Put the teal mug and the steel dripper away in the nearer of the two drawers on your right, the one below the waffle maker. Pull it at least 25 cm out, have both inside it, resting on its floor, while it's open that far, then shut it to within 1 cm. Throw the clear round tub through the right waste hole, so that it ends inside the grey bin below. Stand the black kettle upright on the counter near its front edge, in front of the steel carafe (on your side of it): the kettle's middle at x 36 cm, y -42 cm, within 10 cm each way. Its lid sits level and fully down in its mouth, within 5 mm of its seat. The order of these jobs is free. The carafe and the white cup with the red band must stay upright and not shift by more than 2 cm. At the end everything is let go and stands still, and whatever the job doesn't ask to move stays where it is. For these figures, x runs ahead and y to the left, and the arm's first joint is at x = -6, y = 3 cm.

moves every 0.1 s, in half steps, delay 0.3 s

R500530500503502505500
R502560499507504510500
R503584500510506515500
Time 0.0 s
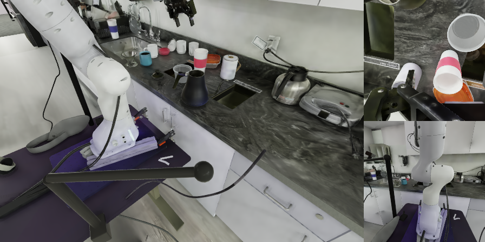C542 R507559490528596504425519563087e420490389

R503586500510508515477
R503578500512508514477
R500562503510506510460
R498550504510506510469
R498560504513506511472
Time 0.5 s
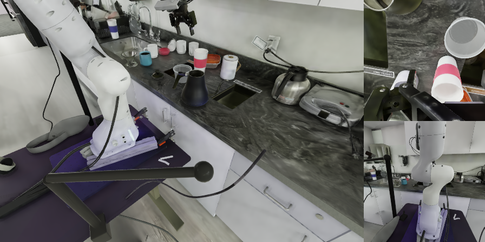C542 R508570489523597506426514565080e421490390

R498574504514506512481
R498590501515506514490
R501598502515506514500
R502600503516506516500
R502594503515504514500
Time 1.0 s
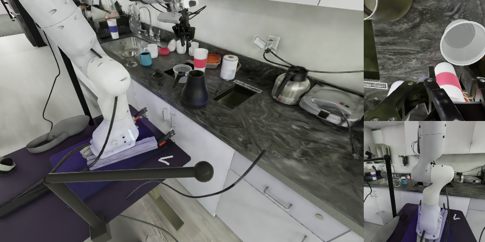C542 R508582489518598510428506569039e424489392

R503570505513502511500
R506558508510502507500
R507546510509502506500
R508540511509500506500
R508536511508500504500
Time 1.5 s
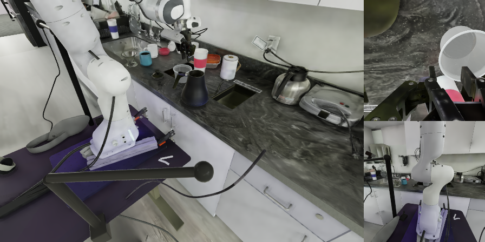C542 R508600489511598517431495572038e430489396

R509530509508500504500
R506526508507500503500
R506522508507498503500
R505520507505498504500
R505518507
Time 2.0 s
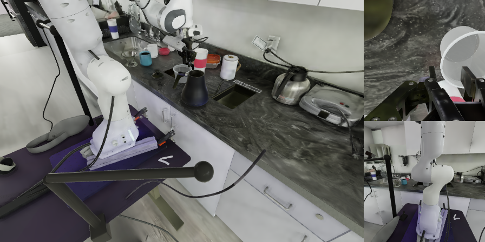C542 R509607490509598520433491573038e435489400

R507518507
R507512507
R505506507
R505502507
R505498507
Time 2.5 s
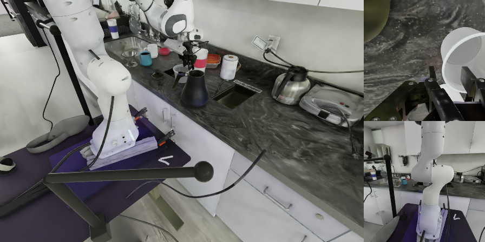C542 R510611491507598521433489573038e437489402

R505496507
R505496507
R503498505
R502498503
hold
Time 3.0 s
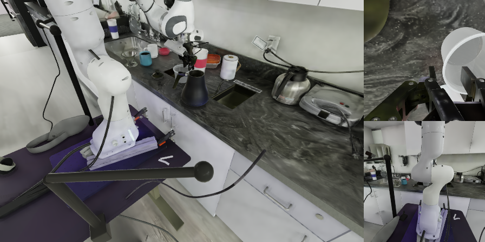C542 R510612491507598521433489573038e438489403

hold
hold
R503524508
R505548514
R507562517
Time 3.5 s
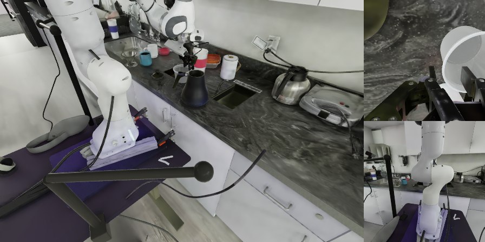C542 R510611491507597522432488573038e438489403

R506570515
R505558514
R505542511
R504522509
R503508508
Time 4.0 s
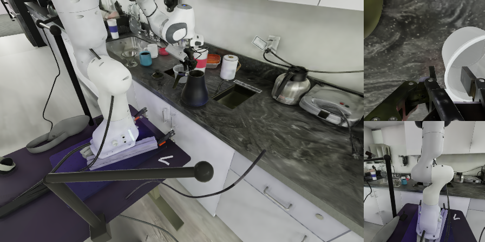C542 R511619493507597522432488573038e442490408

R500500507
R499498506
R497498502502502499461
R496500501502502499461
R497500500500502500464
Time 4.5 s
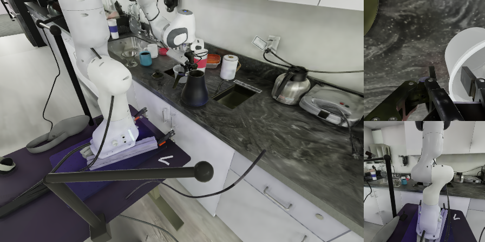C542 R512624494507597522432488573038e446492411

R496502498500500500473
R496502498500500500483
R496502498500500500491
R498502497500500500495
R498502494500502500495
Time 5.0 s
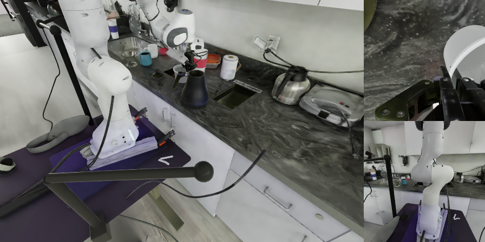C542 R512623495507597523432488573007e445492411

R498502494500502500495
R499502496
R499502496
R499502496
R499502496
R499488496
R499474496
R499446496
R498418494
R497424495
R498438494
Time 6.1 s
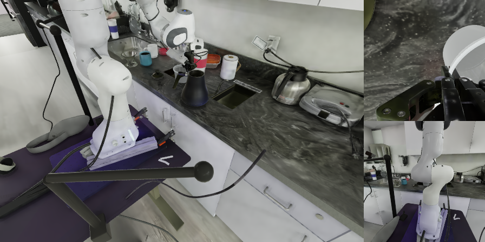C542 R512623495507597523433488573005e445491411

R498462494
R500478493
R501488494
R501488494
R502488496
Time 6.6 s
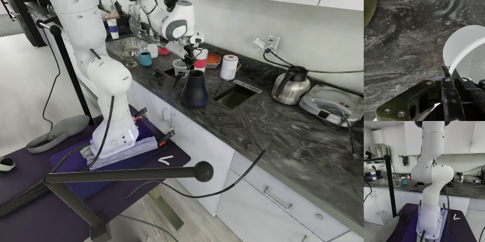C542 R511614495507597525433486573005e441490406

R503486500
R503490500
R501494502
hold
hold
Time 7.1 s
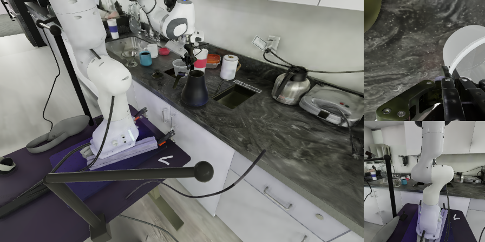C542 R511613494507597523433488573005e440490405

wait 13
R522490482498498501495
R541478464
R559466446497494502495
R574458438498496501495
R578454437498500501495
R576452438500502500495
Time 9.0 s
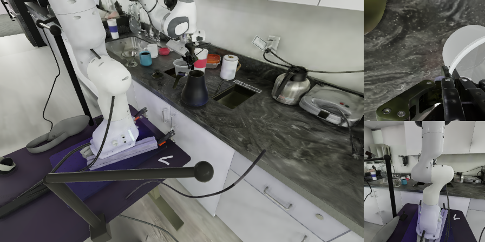C542 R514612492507597522434488574005e440490405

R578460444502504499495
R581466448502506499495
R583472451503508500495
R560480467
R564488469502502499495
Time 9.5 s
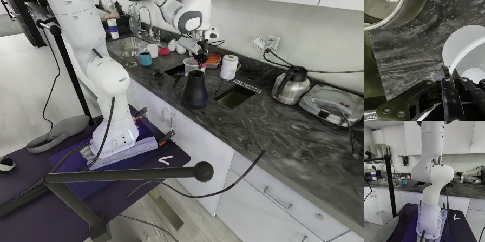C542 R529606481507598521437488577005e442490403

R571494472502502499495
R583494465500504497495
R566496473
R568500469500502500495
R572504466500502500495
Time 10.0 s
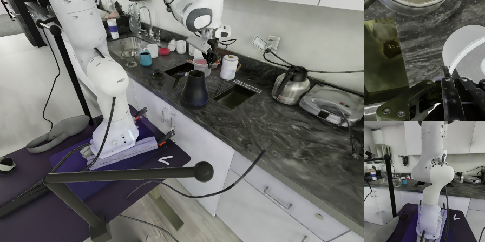C542 R541602474509597521442488580005e444490402

R583506458500502500495
R566506468
R566510465502502499495
R568514464503502500495
R576516458503504500495
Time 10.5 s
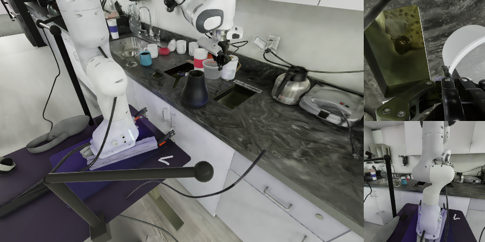C542 R553603466511597520446489583005e450491404

R561512469
R563518468504502502495
R565522467506502501495
R573526458506504501495
R558520468
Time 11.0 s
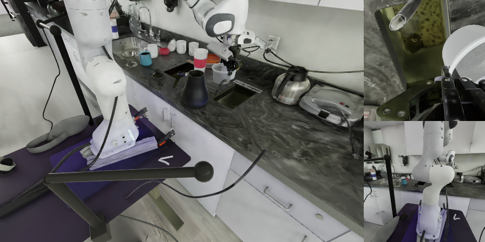C542 R564605458513598518449491586005e456493407

R558532468504502502495
R556540472506502501495
R556546472506502501495
R550540477
R540540487
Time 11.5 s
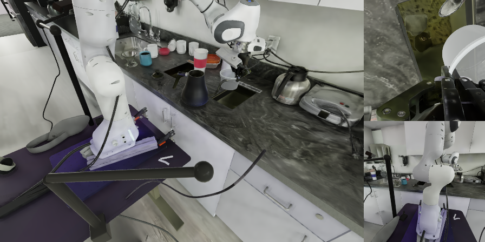C542 R574610450512598518453490588005e463496409

R529538499
R522536507504498495495
R517524507504498495495
R516520508504498495495
R516516508505498494495
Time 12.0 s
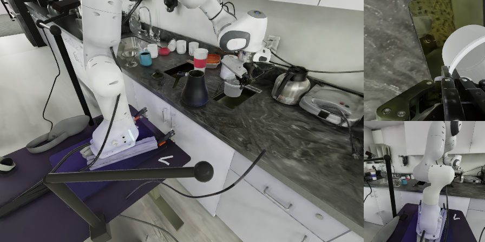C542 R579619446510598518455488589005e470500411

R515516511505496494495
R514518510505496494495
R513518508504496495495
R515518507504498495495
R513514505504498495495
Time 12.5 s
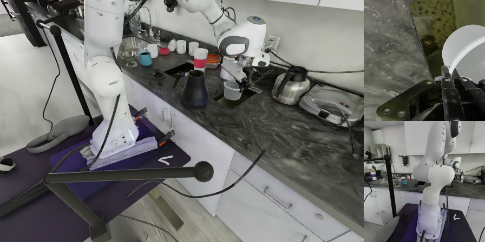C542 R579623446510598518455488589005e472501412

R515508507505498494495
R515502507505498494495
R515498507505498494495
R513496505504498495495
R513496505504496495495
